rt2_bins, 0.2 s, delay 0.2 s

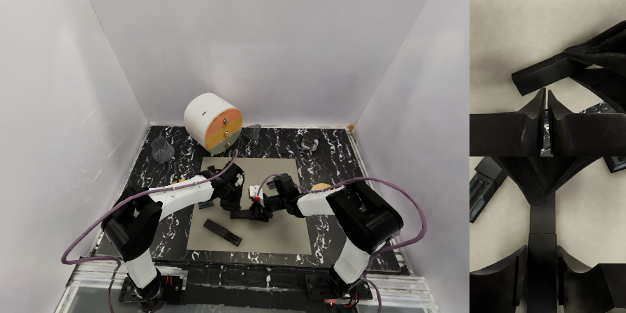R 256 -38 25, 1 88 -47, 100 0 0, 34. L 258 15 57, 20 -36 -91, -27 -91 31, 0. Camera -81 8 817, 62 2 -78, -1 -100 -3

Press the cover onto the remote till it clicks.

0 128 128 128 128 128 128 203 127 129 126 131 129 128 255
